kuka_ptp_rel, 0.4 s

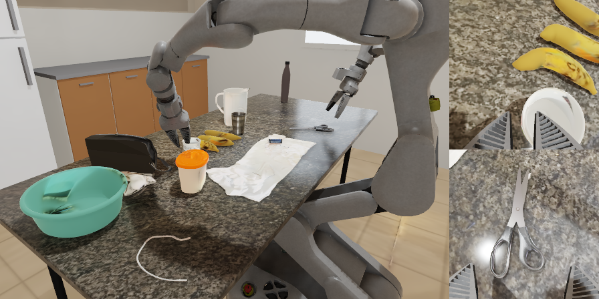R joints -139 -55 66 -116 18 -39 66, 287 -521 87, 33 22 -92, 63 -78 3, 105. L joints -25 42 121 -64 -77 32 -41, 642 185 69, 19 -45 -87, -77 -62 15, 26. Camera -111 962 505, 53 -75 -40, -81 -58 0

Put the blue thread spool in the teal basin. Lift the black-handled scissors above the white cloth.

R: GRIP(106.6)
L: PTP_REL {A1 -8.74, A2 3.41, A3 1.95, A4 -10.65, A5 5.43, A6 1.45, A7 -3.65}
L: GRIP(33.6)
